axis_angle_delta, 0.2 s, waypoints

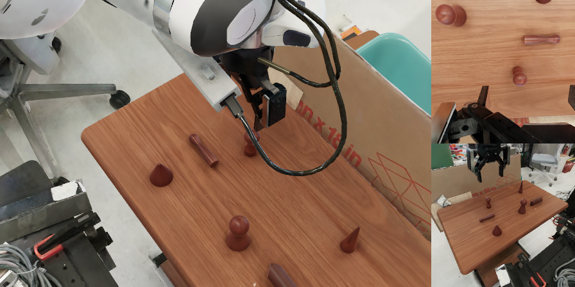R 609 104 162, 0 0 -100, -1 100 0, 88. Camera 326 -242 769, 30 44 -85, 83 -56 0

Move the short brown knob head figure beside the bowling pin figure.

done
